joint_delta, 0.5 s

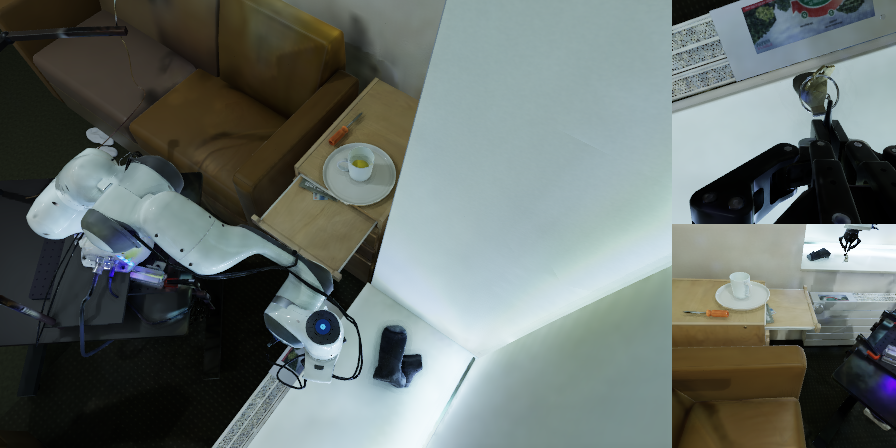R joints -29 44 -5 -84 4 127 22, 598 -385 157, -2 2 -100, 86 52 -1, 8. Camera 626 -601 1354, 2 46 -89, 100 -6 -1

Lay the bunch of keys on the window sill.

R486599498617502494491492
